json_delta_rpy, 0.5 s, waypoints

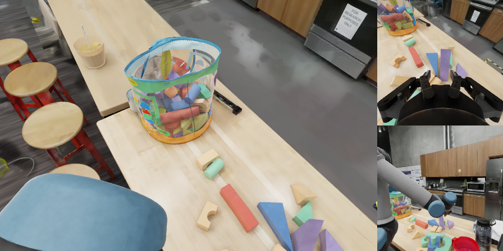R 453 -148 143, 52 47 -71, 66 -75 -1, 56. Camera 162 -2 790, 45 43 -78, 70 -72 0

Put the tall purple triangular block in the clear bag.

{"arm": {"position": {"x": 10.8, "y": -16.5, "z": -37.2}, "rotation": {"roll": 0.1, "pitch": -0.2, "yaw": -0.3}}}
